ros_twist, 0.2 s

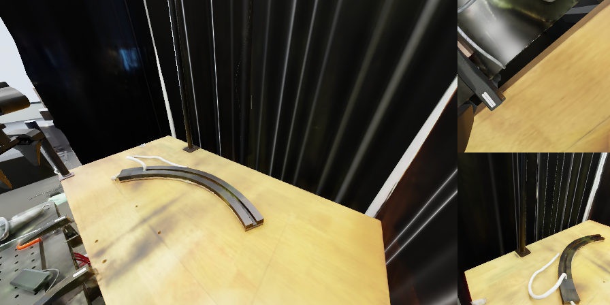R 200 187 190, 2 15 -99, 60 79 13, 86. Camera 325 -460 421, 66 57 -49, 65 -76 -2

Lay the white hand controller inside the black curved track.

twist: {linear: {x: -0.136, y: 0.085, z: -0.078}, angular: {x: -0.30, y: 0.29, z: 1.73}}
gripper: {position: 0.086}
